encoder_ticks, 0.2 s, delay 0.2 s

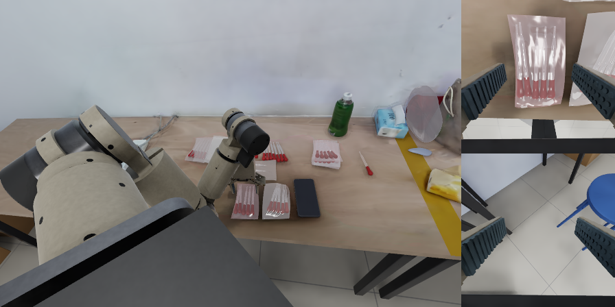R joints 118 -89 68 83 -10 -59 -153, 553 -425 -36, 67 -1 -74, -2 -100 -1, 76. L joints -112 -107 109 -125 18 140 -53, 374 403 45, -1 0 -100, 71 -71 -1, 74. Base. Head 52 52. Camera 148 45 684, 34 60 -72, 78 -61 -15
3387,1037,2823,2993,1931,1380,306,76,773,836,3291,628,2255,3636,1441,74,0,0,2048,2639,2638

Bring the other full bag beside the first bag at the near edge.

3387,1037,2823,2993,1931,1380,306,76,720,733,3205,646,2423,3640,1619,76,0,0,2047,2638,2639
